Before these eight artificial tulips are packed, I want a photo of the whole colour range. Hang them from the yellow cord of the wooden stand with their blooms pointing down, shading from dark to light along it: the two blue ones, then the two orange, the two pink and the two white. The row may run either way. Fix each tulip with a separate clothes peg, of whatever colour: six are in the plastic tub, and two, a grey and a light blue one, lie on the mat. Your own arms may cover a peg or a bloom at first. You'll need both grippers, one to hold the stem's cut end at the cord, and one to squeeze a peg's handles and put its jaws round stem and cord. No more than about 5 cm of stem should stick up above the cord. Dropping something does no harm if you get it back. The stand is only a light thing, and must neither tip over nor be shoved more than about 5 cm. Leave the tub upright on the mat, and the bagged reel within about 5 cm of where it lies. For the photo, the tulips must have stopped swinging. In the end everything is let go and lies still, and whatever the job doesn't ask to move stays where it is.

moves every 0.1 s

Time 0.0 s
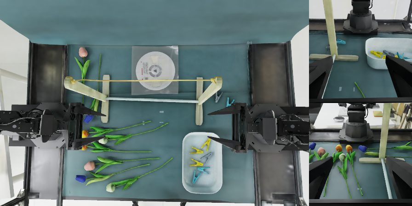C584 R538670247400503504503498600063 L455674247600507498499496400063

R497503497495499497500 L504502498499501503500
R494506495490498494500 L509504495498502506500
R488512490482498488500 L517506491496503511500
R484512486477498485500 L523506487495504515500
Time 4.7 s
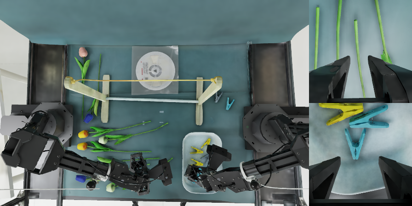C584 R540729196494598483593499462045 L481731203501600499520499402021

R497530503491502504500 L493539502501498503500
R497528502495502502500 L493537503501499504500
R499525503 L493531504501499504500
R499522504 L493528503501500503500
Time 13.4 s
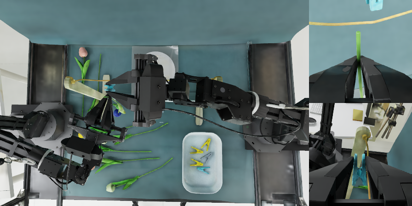C584 R470620270404526511505477597013 L465645270528505596596504472002

R477497513506501504500 L496499529507497500499
R487497505501500503500 L496503523504498502499
R494497502 L498505516503499502499
R498495500 L501506509503499502499
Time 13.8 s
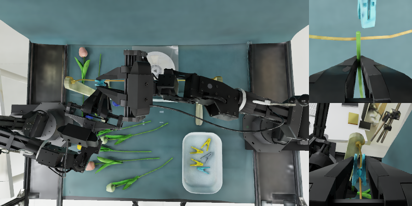C584 R466621272404524512505475597013 L463644277527502596596503473002

R499495501 L503506504503499503499
R500495502 L503506503503499503499
R500495501 L503506502503498503499
R500496501 L503506502502498503499
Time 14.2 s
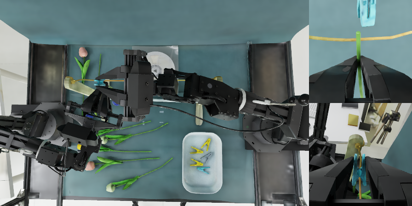C584 R465620273403523511505475597013 L463644277527502596596503473002

R500497501 L503506502502499503499
L503505501502499502499
L502505501
L501503500
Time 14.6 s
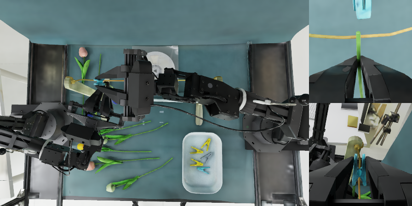C584 R465619273403522512506475597013 L464645277526500597597505474002

L501502500
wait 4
R499501499 L500501502
R499501500 L500502504
R498502500 L500503505
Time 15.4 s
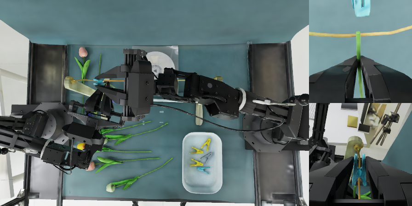C584 R465619273403522512506475597013 L464646278525500597597505475002

R498504500 L501502505
R498509501 L500501503
R498515502500501500500
R499517503
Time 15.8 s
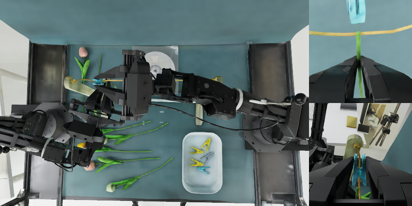C584 R464622273403522512506475597013 L464647279525500597597506475002

R501514502
R503510502500502499500
R504507503
R504505502
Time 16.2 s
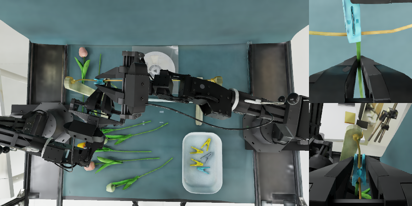C584 R463627275404523514508474596013 L464647279525500597597506475002

R505505500
R505503501500501500500
R505502500
R506499499
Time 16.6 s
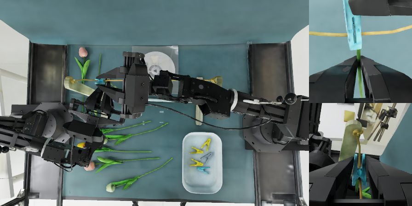C584 R463629275404523514508474596013 L464647279525500597597505475002

R505499499
R505500499
R505499499
R505500499
R505499499
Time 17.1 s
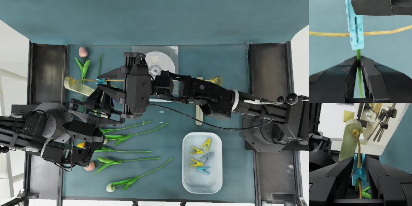C584 R464629275404523515508474596013 L464647279525500597597505475002

R503499499
hold
hold
hold
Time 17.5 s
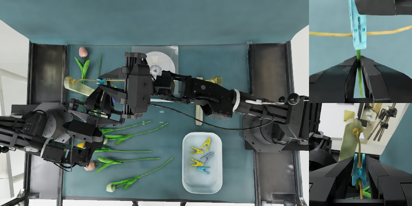C584 R464629275404523515508474596013 L464647279525500597597505475002

hold
hold
R501500500500501501513
R501500499500500501513
R499500499500500500508
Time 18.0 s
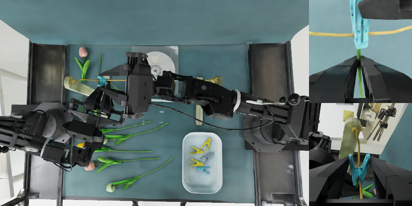C584 R465629275404523515509475596024 L464646279525500597597505475002

R499499498
hold
hold
hold
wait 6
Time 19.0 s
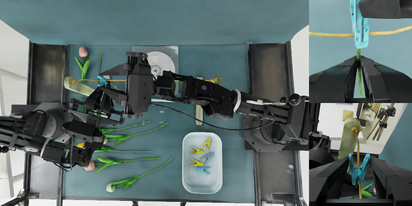C584 R465628275404523515509475596025 L464646279525500597597505475002

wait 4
R500500499500500500510 L500500500500500500514
R500500500500500500510 L501500500500500500514
R499502500500500500506 L501501499500500501510
R499502501
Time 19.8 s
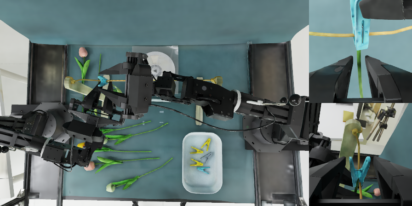C584 R465628275404522515509475596033 L464647279525500597597505475014

hold
hold
R500502501
R507494497 L498500489
R514485495 L495500478
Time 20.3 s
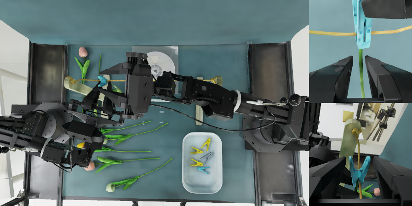C584 R465628275404523515510475596033 L463647278524500597597505476014

R524484485501499496500 L493485465495502496500
R532484475503497493500 L492470457489504493500
R538500467504495488505 L489451473481505488506
R540519462504494482505 L486438493476505485506
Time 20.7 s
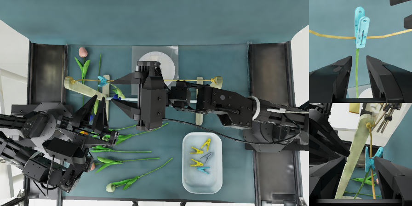C584 R474626266406532513503471596035 L460636267529513595596493472018

R542534461504494478500 L482438520475503486500
R544542460504493476500 L481445535476502488500
R546547460503493477500 L480463549479498492500
R545551462503493477500 L480475555481496494500
